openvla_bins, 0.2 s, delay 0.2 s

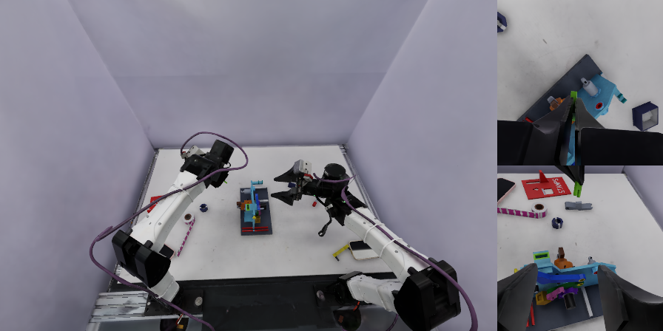R 96 75 691, -97 -12 22, 22 -84 50, 60. L -114 47 760, -20 2 98, 60 -79 14, 5. Camera 878, 0 -62 -79

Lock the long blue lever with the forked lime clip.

129 144 134 94 126 136 161 157 143 124 149 123 173 0
